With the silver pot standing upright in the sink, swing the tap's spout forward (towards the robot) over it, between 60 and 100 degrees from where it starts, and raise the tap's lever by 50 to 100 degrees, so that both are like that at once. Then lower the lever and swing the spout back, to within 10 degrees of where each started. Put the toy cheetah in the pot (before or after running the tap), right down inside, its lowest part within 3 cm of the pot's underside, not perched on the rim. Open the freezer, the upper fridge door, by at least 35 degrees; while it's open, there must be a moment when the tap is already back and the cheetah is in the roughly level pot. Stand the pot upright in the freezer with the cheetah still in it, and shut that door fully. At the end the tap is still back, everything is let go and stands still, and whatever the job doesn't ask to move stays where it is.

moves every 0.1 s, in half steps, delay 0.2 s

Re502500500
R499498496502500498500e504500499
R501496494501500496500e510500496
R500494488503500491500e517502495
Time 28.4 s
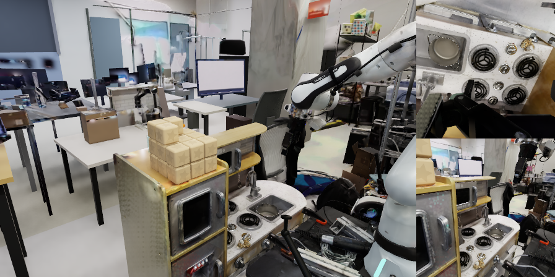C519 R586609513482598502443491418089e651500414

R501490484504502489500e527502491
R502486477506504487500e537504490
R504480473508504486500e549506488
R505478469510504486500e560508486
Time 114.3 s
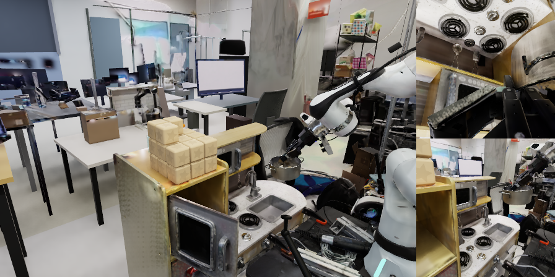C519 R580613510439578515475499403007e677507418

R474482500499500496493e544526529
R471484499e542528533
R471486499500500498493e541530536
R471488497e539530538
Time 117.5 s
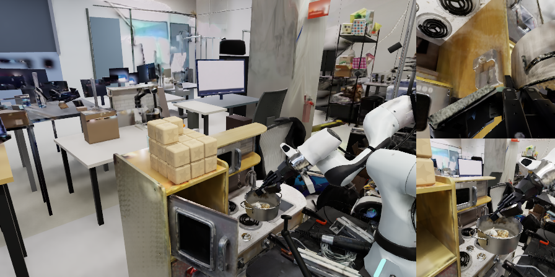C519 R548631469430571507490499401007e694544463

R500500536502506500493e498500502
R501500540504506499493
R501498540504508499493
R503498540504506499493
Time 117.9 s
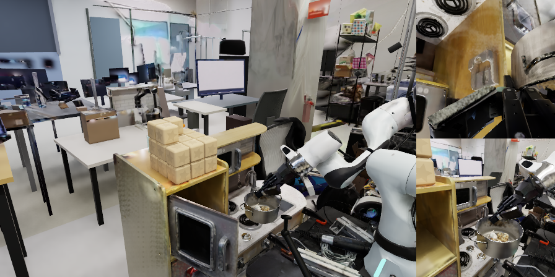C519 R547632468429570506490498400007e694545464

R503500540504506499493
R504500536504506497493
R504502526
R504502511
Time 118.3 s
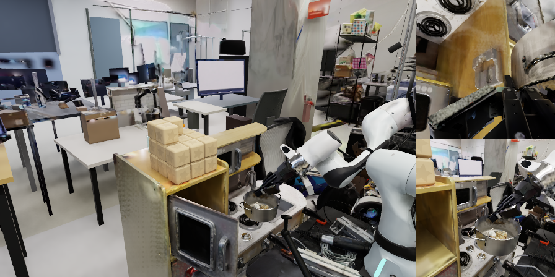C519 R547631471429570508488499401007e694545464

R503502504
R504504499
R504502497
R504502497
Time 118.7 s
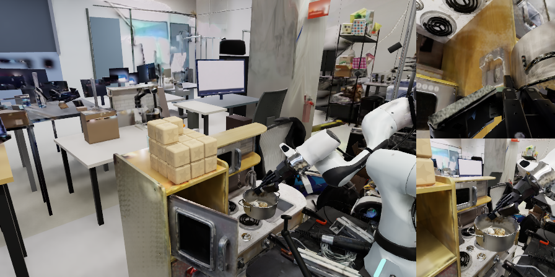C519 R547631473429570509487500401007e694545464

R504502497
R504502497
R501500496
R501500496
R501498496
hold
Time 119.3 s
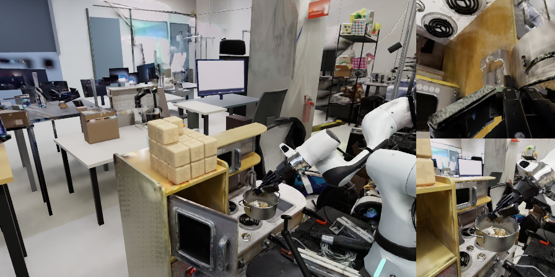C519 R548632473429570509487500401007e694545464

hold
hold
hold
hold
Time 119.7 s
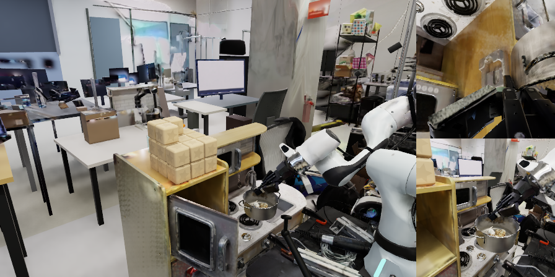C519 R548632472430571509488500401007e694545464

hold
R494516491500516502493
R486532480500530502493
R476540466501542506493
R462536456498548511493
R445534451496550515493
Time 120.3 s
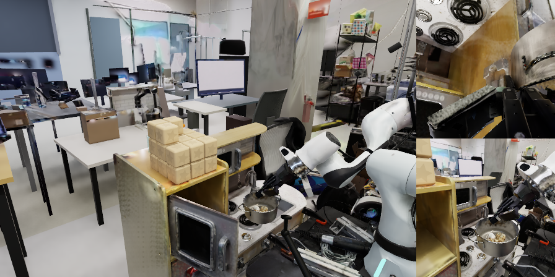C519 R549637472435574518477504403007e694549466

R435536450494550515493
R419536451494546515493e394600601
R403534454494544513493e353580604
R408528461496534511493
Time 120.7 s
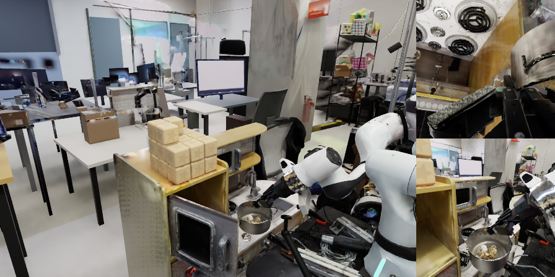C519 R544643466440572535453504412007e689562475

R399524468498528511493
R393520478498524511493
R396520485497524509493e343530545
R390520488497524509493e339528534
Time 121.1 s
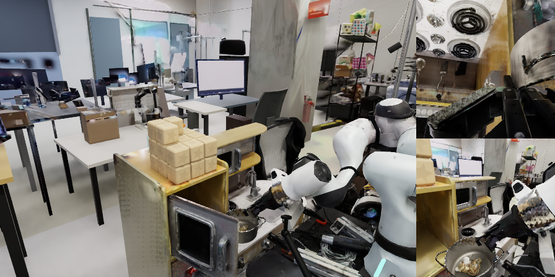C519 R533647460445571544440504420007e670568486

R387524489497526507493
R397524491497524505493
R395524504494526503493
R397526517494530503493e365522495
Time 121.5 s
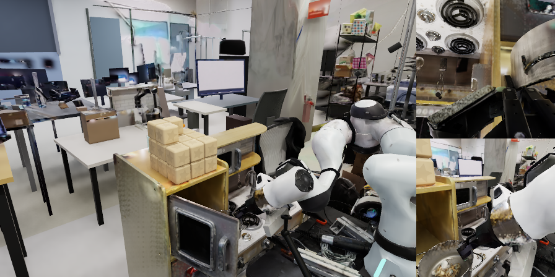C519 R520648459449569551431503428007e649571491

R415524523494528503493e391514490
R415522535496530503493
R416520545496532503493
R430520540496528503493
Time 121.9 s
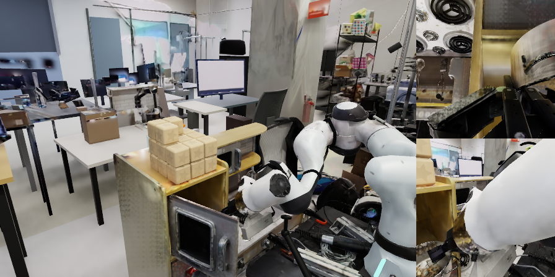C519 R508650462456569557423502437007e633572490

R433522538496526503493e422508481
R440524530496522503493e430506482
R446524529498520502493
R452524526500518502493
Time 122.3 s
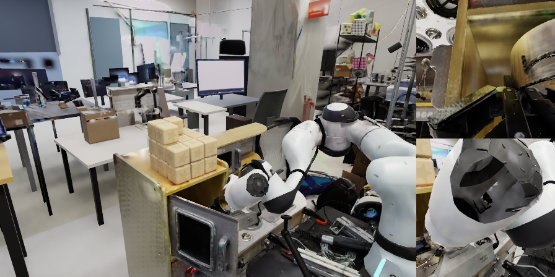C519 R500651468463570561415501447007e624573489

R459524523500514502493
R465524520502512502493
R470524517500508502493
R474526513500508502493
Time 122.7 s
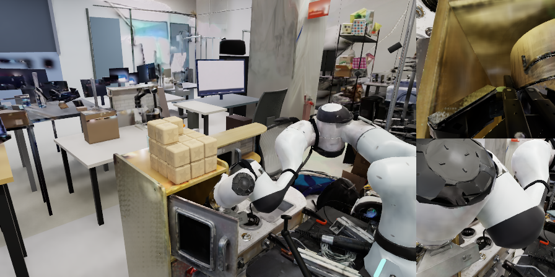C519 R495651472466569564412501452007e618573487

R475526510501506504493e470504489
R475526508501506504493e470504489
R473524509501506504493
R474518504
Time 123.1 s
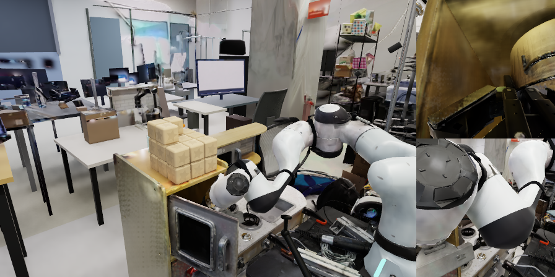C519 R493653475468569565411502454007e616573486

R478516502
R480514499
R482512499
R482512499
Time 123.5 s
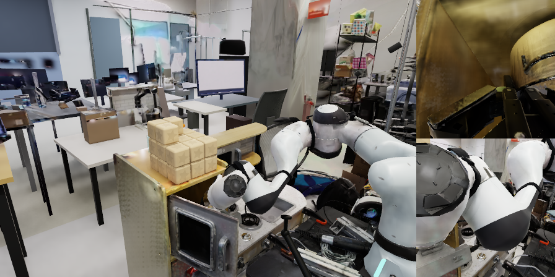C519 R492654475469569565410501456007e615573486

R482512499
R484512499
R487510498
R494506499
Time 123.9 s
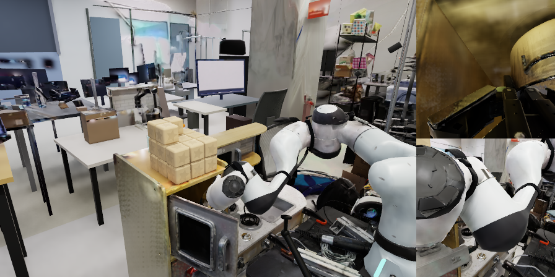C519 R491654476469569565410501456007e614574486

hold
hold
hold
hold
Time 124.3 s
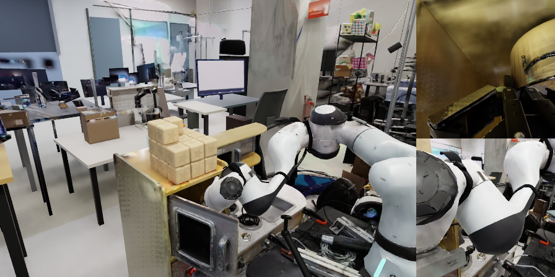C519 R490655475468569565410500457007e613574485

R504500501
R504500501
R504500501
R504500501
R506500501
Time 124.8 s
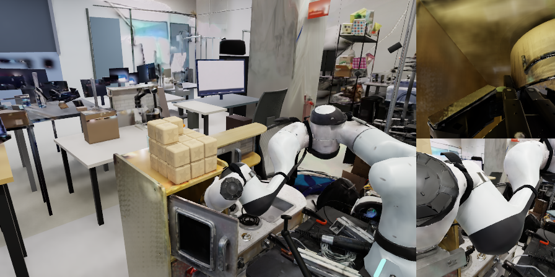C519 R490655475468568565410500456007e613574485

R506500501
R506500499500500498533
R506500499500500498533
R504498499500500498531
R502496498500500500522
R498484488502496502524
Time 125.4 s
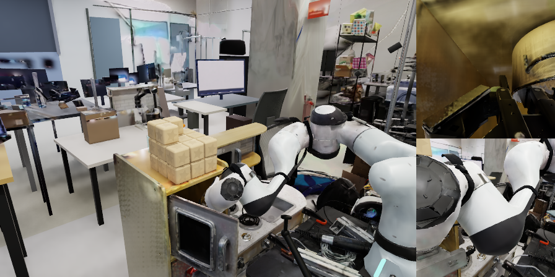C519 R490656476468569566410500456028e613574485

R496474478505492503515
R493462473509490505524
R493456469509488505517
R500450464507482503513
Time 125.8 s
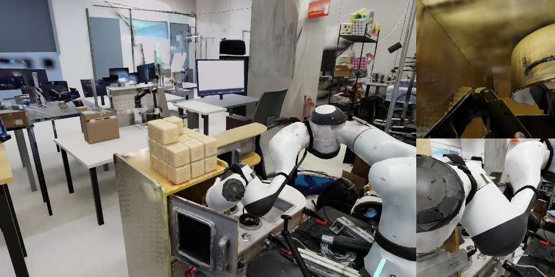C519 R490655474467568565411500455051e613573485

R509448460504478501500
R519448456502472500500
R529448455497468496500
R537450453497464494500
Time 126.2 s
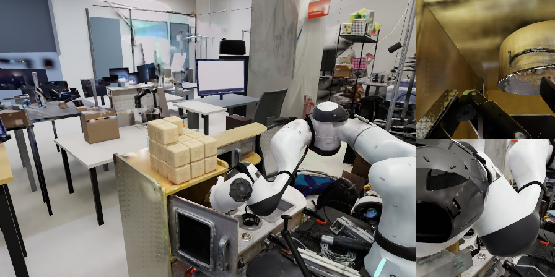C519 R491649467460566563416500446069e616570486

R542450450495462495500
R561464455497464494500e592480519
R580478460497466496500
R586488467499470496500
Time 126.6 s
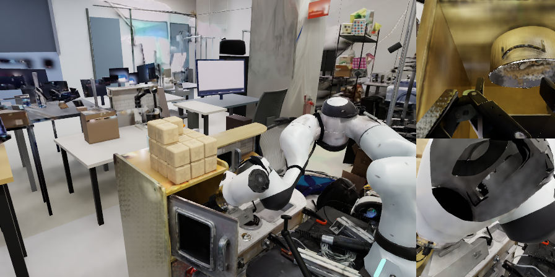C519 R495644460451568555425500434069e624567488

R590494470500472500500
R589492473502472502500
R587492475505472503500
R586496471504470501500
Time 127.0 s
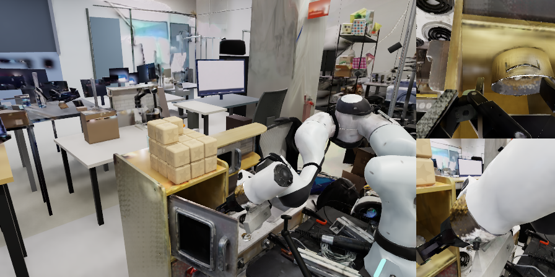C519 R509644454444570545437499422069e641564490

R586500467504468501500
R581502464504468501500
R571502451504466501506
R559504439504462501506e561466477
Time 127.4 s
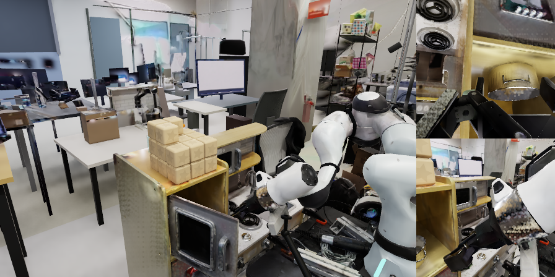C519 R522645448437569535450499413069e656561488

R543504442504466501500e537466481
R527506434504464499505
R518506430506462499505
R509506436506464499500
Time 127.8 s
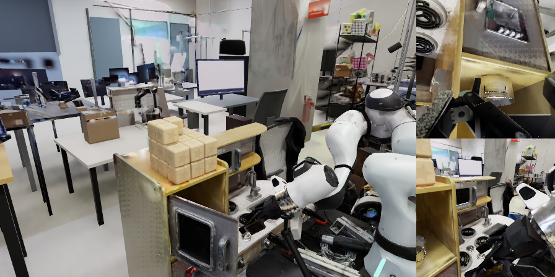C519 R531646439433570525464498407075e664558486

R502506431504464499506
R497508423504464499506
R491510424504464499505
R478510419504468501500e427500514
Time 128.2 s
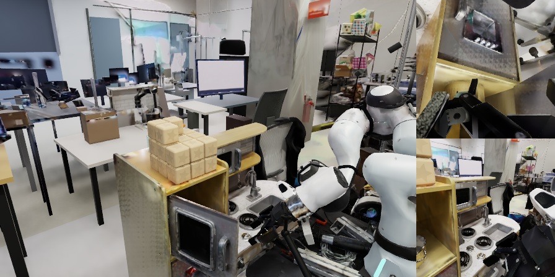C519 R535647428430570513481499402084e664555485

R465510417504470501500e409506515
R458508420504474501500
R444508420504476501500
R434508424502480502500
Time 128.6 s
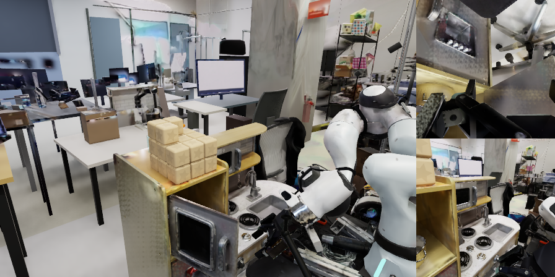C519 R535649414430571502496499400086e657555487

R432508433502486502500
R423506450500490502500
R419506465
R421506479498498500500
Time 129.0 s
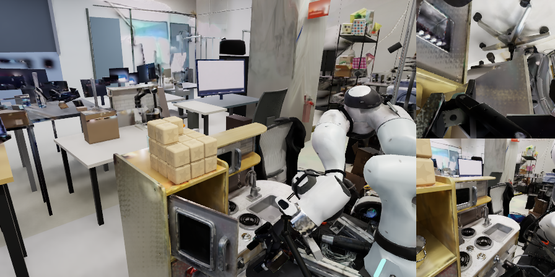C519 R530650402430571494509501400086e642556488

R436504491
R443504502
R451502508
R456502514
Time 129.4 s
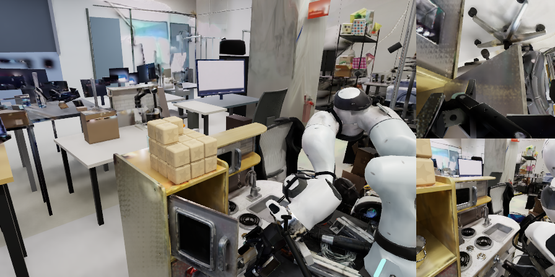C519 R523650399429570493511501401086e634557487

R457502511
R461502509
R460502505
R460502505
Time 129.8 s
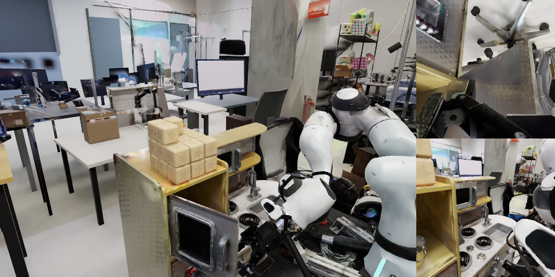C519 R519650402429570495509502400086e632558487

R462500502
R467500497
R471500495
R474500492
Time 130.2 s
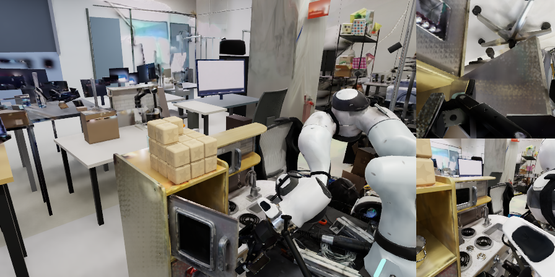C519 R517650404429570495509502400086e632558488

R476502492
R477502494
R479500494
R483500495
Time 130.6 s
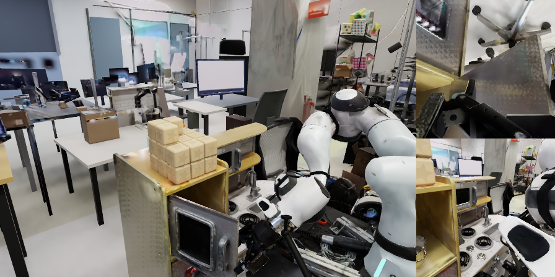C519 R517651404429570494509501400086e632559488

R491500495
hold
hold
R505500503
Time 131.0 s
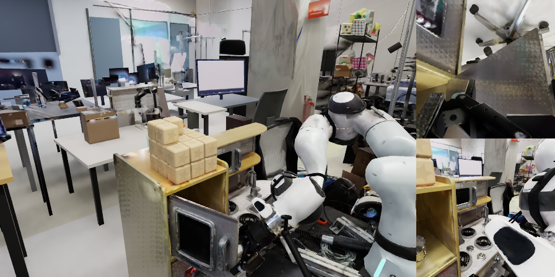C519 R514651402430571493510500401086e630562488

R503498506
R503498506
R503498506
R503498506
R503498506
R503498506
R503498506
R519494529502504500500
R535490553502506500500
R546488565500508500500
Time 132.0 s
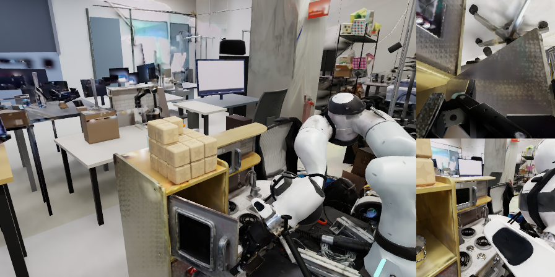C519 R514651403430571493510500400086e632562488

R554484578500510500500
R553480586502512502500
R548478579502512502500
R542476580503514504500
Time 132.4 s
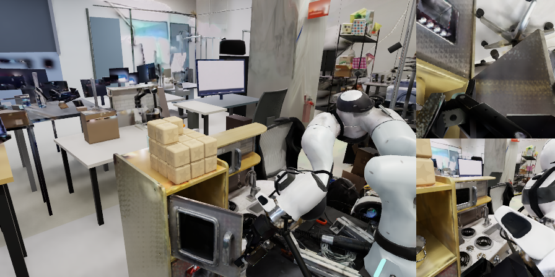C519 R519650412430571495506499400086e640559489

R538476581502514502500
R531476576504514501500
R526476581504514501500
R522476583504516501500e565476479
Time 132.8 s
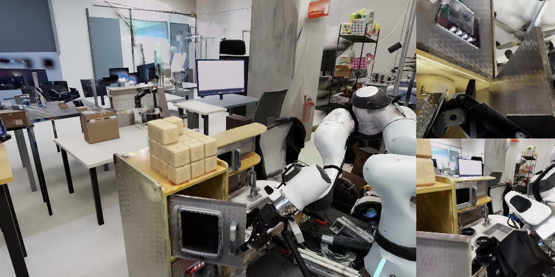C519 R525648425430571500498499400086e654556487

R517480578502514500500e557480480
R512478581502514500500
R507478586500516500500
R500478583502514502500
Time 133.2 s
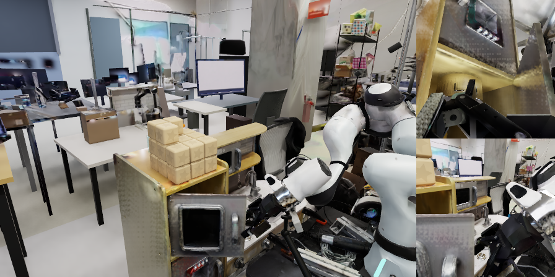C519 R528646437430571507491500400086e663553484

R491478589502516502500
R483476590502516502500
R478478585500514500500
R470476586500514500500
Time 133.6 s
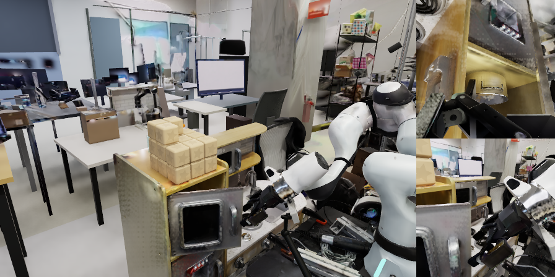C519 R529644450430571512482500402086e669551482

R466476585502514502500
R463476579502514502500
R469480556502510502500
R467484544500508500500
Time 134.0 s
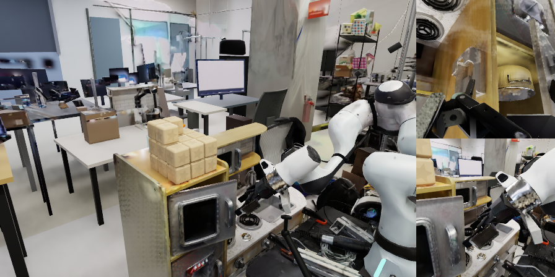C519 R526641463432571518474500403086e669550482

R465486534500506500500
R465488530502506500500
R466488526502506502500
R467488522
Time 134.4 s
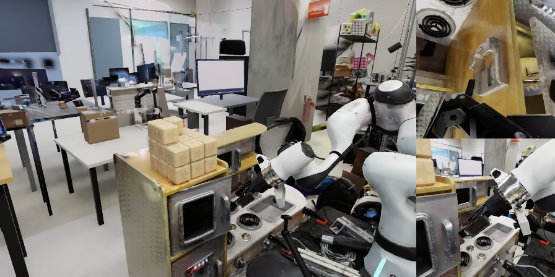C519 R523640471433571521469499405086e668550482

R471490519502506500500
R473492519
R475492519
R475492519502506500500
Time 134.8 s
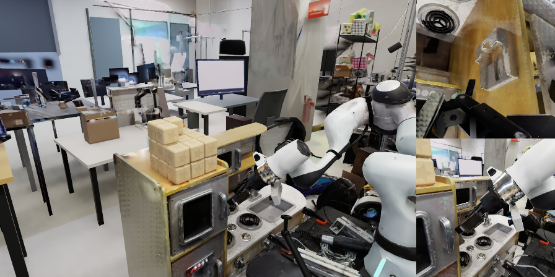C519 R521639473433570523468499405086e667550482

R478494514
R481496509
R483496505
R484498503
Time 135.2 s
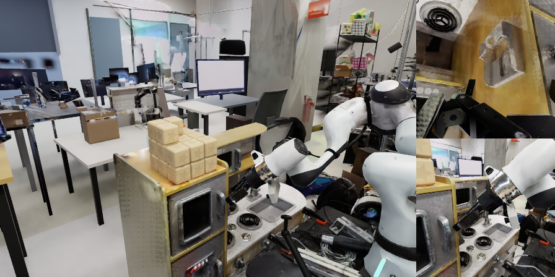C519 R520638476433570523466499406086e666550483

R486498502
R488498502
R490496504
R493496505
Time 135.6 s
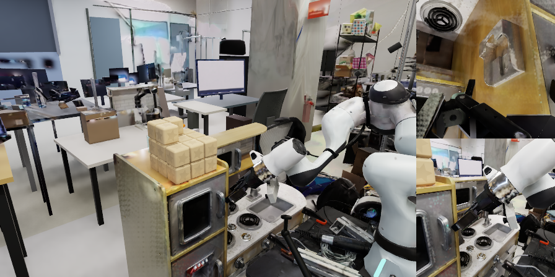C519 R519638476434571524466500406087e664550483

R495496507
R495496507
R495496507
R495496507
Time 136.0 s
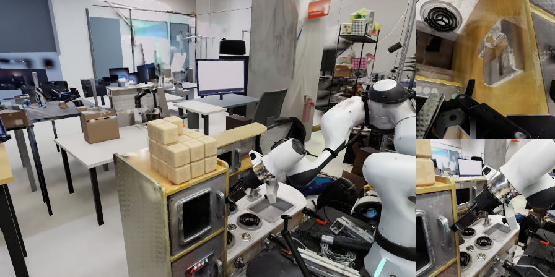C519 R518638475434571524466500406087e665548482

R495496507
R495496507
R495496507
R495496507
R526486496
R554476485
R585466473
R614466464
R617478460
R606490458
R575498463
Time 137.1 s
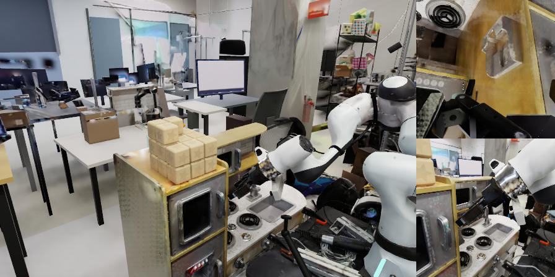C519 R526632474433569527464501407087e671545478

R549502467
R529504471
R520502474496496499500
R518502477
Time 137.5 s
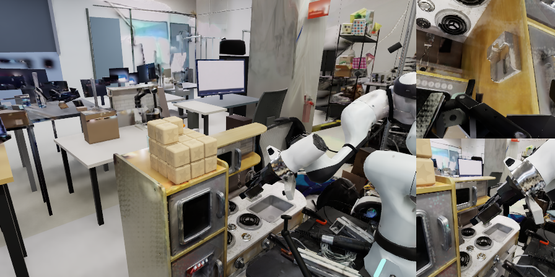C519 R533631472434570527463502407087e678542473

R518502477
R519502481
R516502489
R511500496
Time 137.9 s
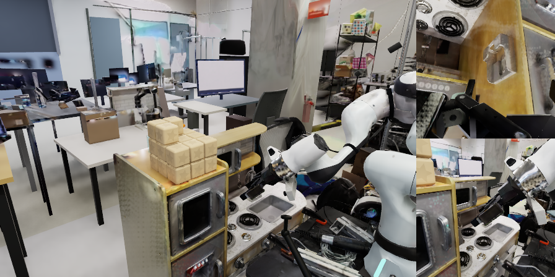C519 R534632470434571526464501407087e679541472

R506500501
hold
R496498501
R496498501
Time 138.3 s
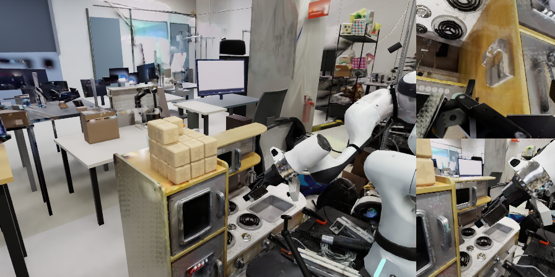C519 R536632469434571525464500407087e681541471

R496500501
hold
hold
hold
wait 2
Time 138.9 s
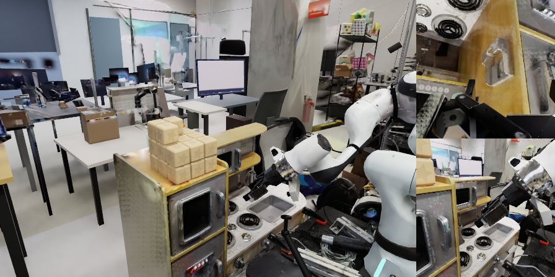C519 R536632469434571525465500406087e680541471

hold
hold
hold
hold
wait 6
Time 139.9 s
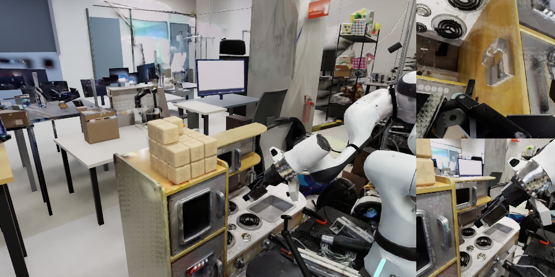C519 R536632470434571525465500406087e680541472

done
